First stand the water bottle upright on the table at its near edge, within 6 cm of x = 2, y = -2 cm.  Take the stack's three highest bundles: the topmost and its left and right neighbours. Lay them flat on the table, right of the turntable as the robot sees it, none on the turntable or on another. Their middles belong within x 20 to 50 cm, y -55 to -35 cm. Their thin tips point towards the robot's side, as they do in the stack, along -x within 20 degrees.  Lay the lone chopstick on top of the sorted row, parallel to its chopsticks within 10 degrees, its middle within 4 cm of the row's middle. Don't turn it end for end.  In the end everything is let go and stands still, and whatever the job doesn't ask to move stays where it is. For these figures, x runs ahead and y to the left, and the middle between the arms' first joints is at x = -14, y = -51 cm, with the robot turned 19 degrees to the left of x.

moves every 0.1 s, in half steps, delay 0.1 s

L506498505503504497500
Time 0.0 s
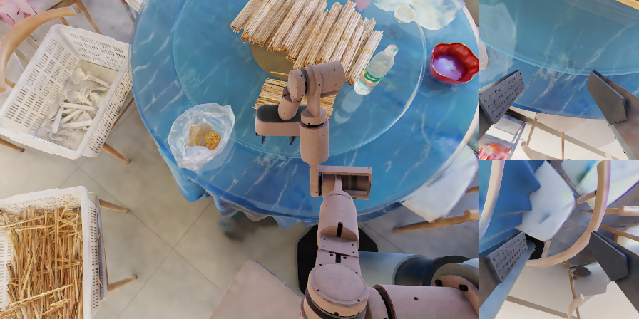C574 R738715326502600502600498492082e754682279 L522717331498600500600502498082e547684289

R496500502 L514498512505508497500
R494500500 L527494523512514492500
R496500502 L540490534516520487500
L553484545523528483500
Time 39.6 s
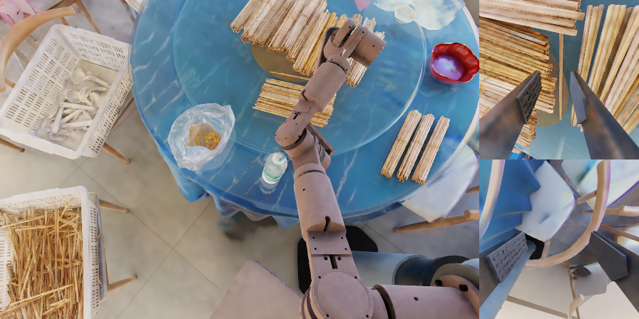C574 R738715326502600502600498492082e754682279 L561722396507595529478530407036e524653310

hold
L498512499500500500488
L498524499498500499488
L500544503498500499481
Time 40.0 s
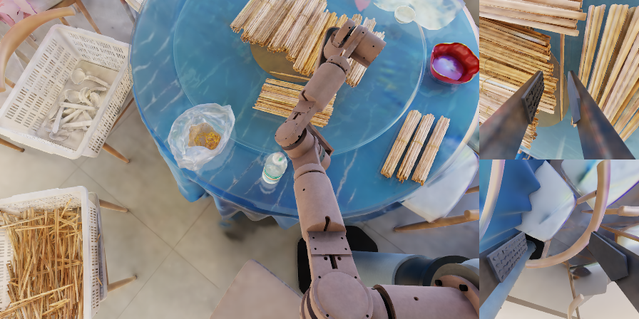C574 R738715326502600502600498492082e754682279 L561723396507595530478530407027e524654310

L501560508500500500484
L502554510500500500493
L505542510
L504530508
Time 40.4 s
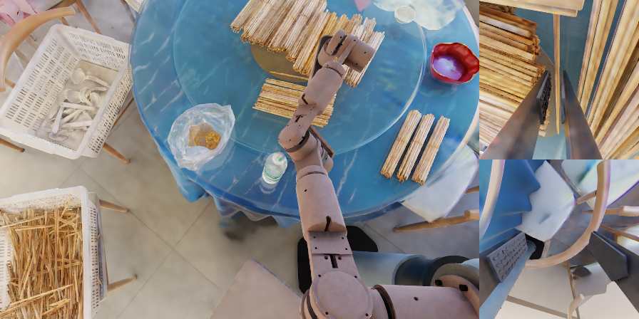C574 R738715326502600502600498492082e754682279 L560733398507595529478530407011e526656309

L505524507
L503514503
hold
L500500500500500500500
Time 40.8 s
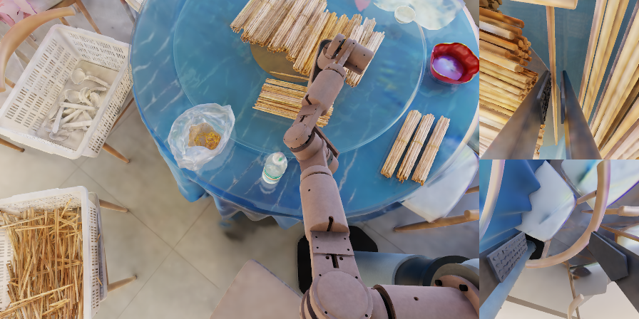C574 R738715326502600502600498492082e754682279 L561737398507596529477529407011e529656309

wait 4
L500502500
hold
L502502501
L502504501
L502504501
hold
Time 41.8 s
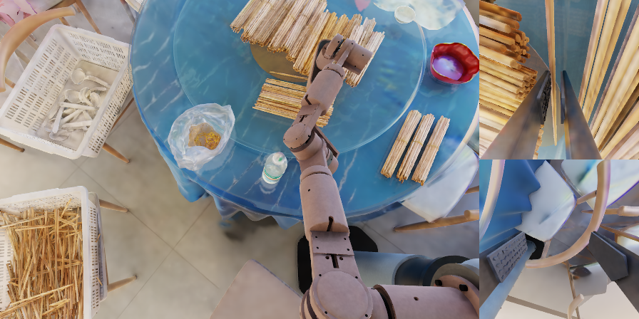C574 R738715326502600502600498492082e754682279 L560738398507596529478529407011e529656309

hold
hold
hold
L500502500500500500495
L500502500500500500495
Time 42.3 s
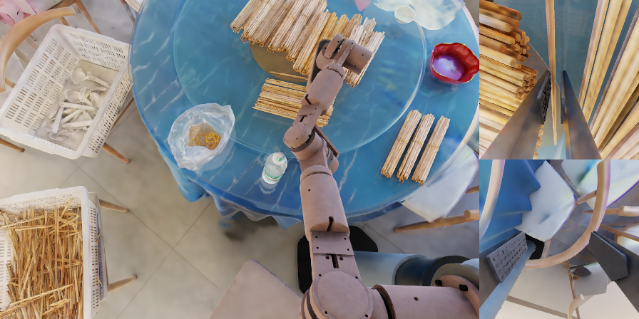C574 R738715326502600502600498492082e754682279 L560738398507596529478530407009e529656309

L501500498500500500495
hold
hold
hold
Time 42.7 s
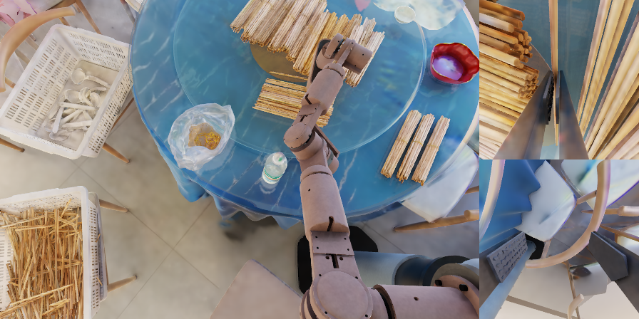C574 R738715326502600502600498492082e754682279 L560738399507595529478530407004e529656309

hold
L500500500500500500509
L500502500
L499504502
L499502502
hold
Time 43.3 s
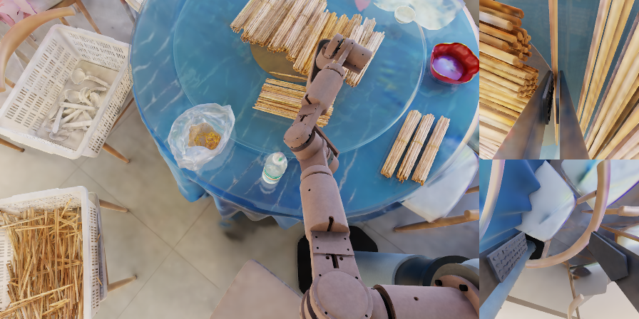C574 R738715326502600502600498492082e754682279 L560738399506596529478530407004e529655309

hold
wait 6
L498492499
L497486495497500500500
L495482490494502500500
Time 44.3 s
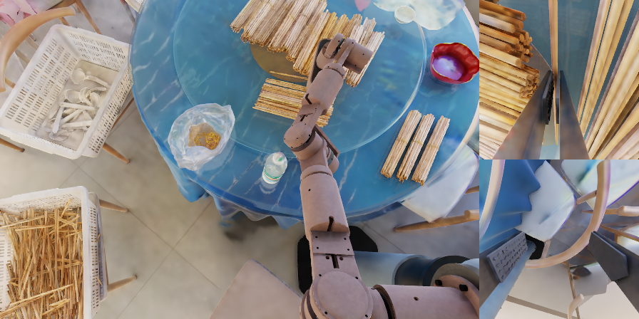C574 R738715326502600502600498492082e754682279 L560738399506596529478530407004e529655309

L493482489493502502500
L491484479493500502500
L486488467490500502500
L474488447486504504500
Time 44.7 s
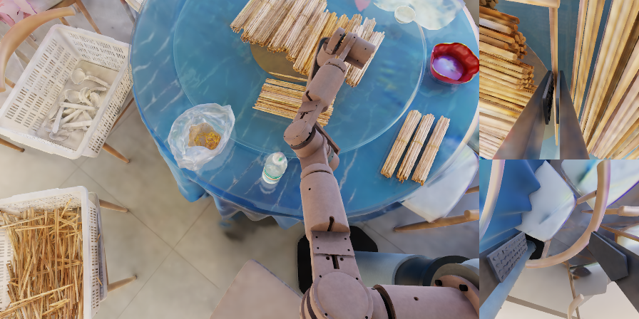C574 R738715326502600502600498492082e754682279 L559734395505597524476524406004e528654310

L464488428482504506500
L465486431482502506500
L468486439483502504500e478516492
L478496455490502502500e485522490
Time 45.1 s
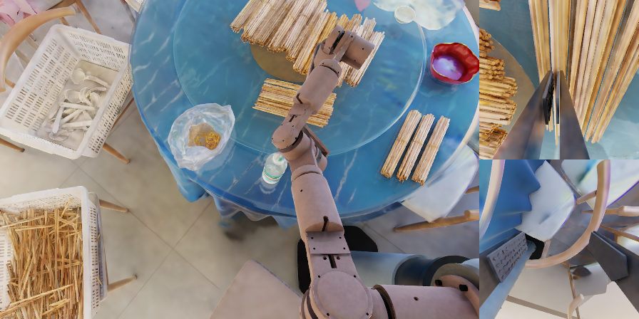C574 R738715326502600502600498492082e754682279 L553731381503599511473512404004e522656309

L485506469494500500500
L490514478
L492514485
L495510490
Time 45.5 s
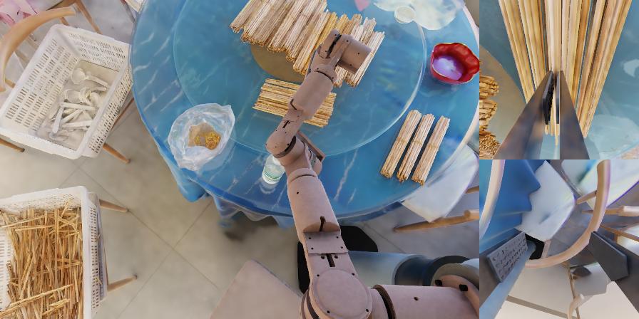C574 R738715326502600502600498492082e754682279 L551732375502600508472508404004e519659307

L497504497
hold
hold
L500500500500500500514
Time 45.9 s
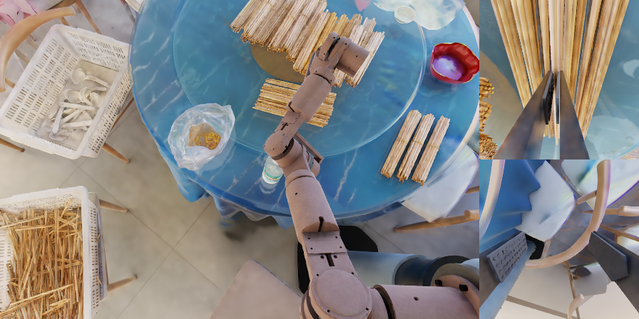C574 R738715326502600502600498492082e754682279 L550733374502600507472508404004e518661306

L498500499500500500513
L500500500500500500505
hold
hold
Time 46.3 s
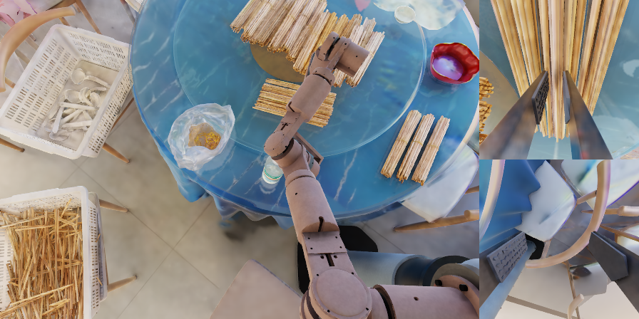C574 R738715326502600502600498492082e754682279 L550733374502600507472508404017e518661306

hold
L500492500
L500484500
L500464500500500500505
L500448500500500500505
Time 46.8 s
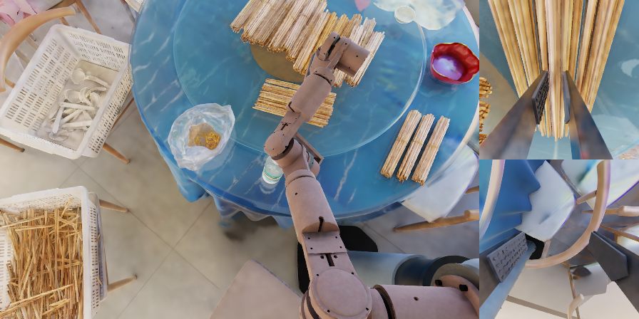C574 R738715326502600502600498492082e754682279 L550731374502600507472507404019e518660306

L500428503500500500527
L499416502500500500526
L500422503502500501526
L500434503502500501517
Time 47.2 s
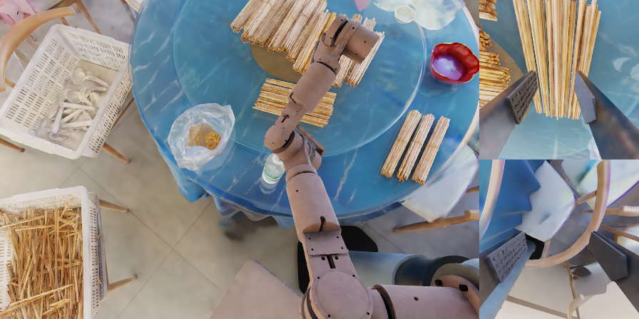C574 R738715326502600502600498492082e754682279 L550717374501600506473506404052e518654309

L500456503500500500512
L502472501501500498506e513496503
L502486501e511504499
L503496500
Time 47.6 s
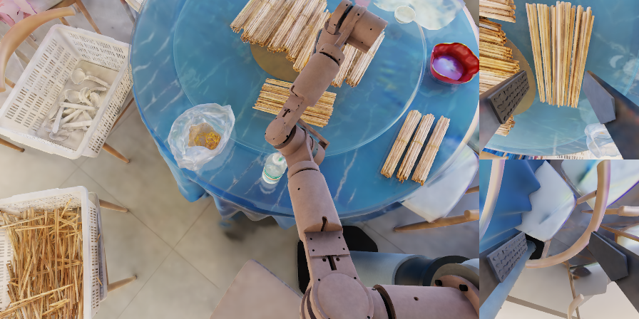C574 R738715326502600502600498492082e754682279 L549708374501600507474507404069e518650310

hold
hold
hold
hold
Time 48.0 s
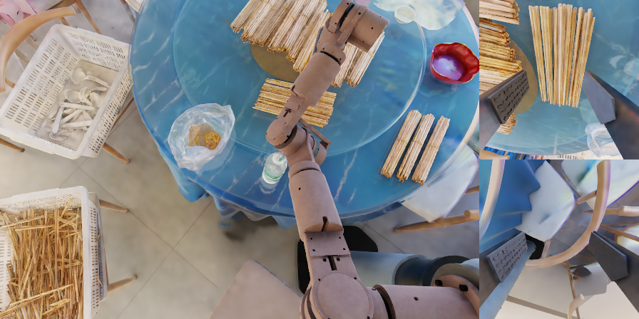C574 R738715326502600502600498492082e754682279 L549708375501600508474508404069e519650310

hold
hold
hold
hold
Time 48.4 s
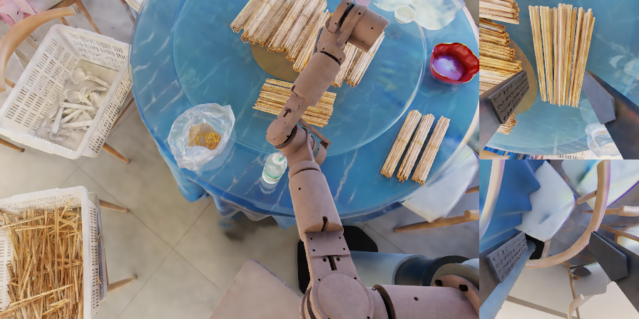C574 R738715326502600502600498492082e754682279 L549708375501600508474508404069e519650310

hold
hold
hold
hold
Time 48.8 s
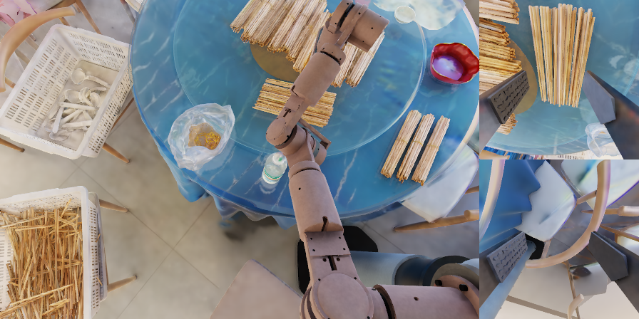C574 R738715326502600502600498492082e754682279 L549708375501600508474508404069e519650310

done
